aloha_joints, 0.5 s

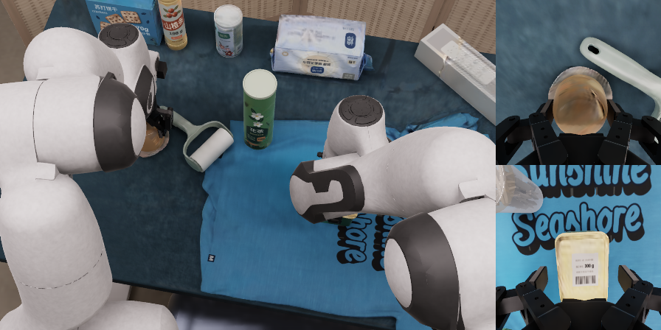R joints 17 7 4 -149 -1 154 68, 399 -91 81, -3 -1 -100, -100 1 3, 85. L joints 13 23 -2 -133 2 155 -36, 509 340 44, -1 0 -100, -1 -100 0, 61. Camera -115 0 1237, 43 8 -90, 17 -98 0
[0.218, 0.395, -0.034, -2.319, 0.037, 2.699, -0.630, 0.71, 0.298, 0.118, 0.078, -2.605, -0.022, 2.692, 1.184, 1.00]

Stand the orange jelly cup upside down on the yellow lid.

[0.263, 0.144, -0.080, -2.356, -0.174, 2.470, -0.464, 0.25, 0.313, -0.071, 0.102, -2.590, 0.052, 2.514, 1.153, 1.00]
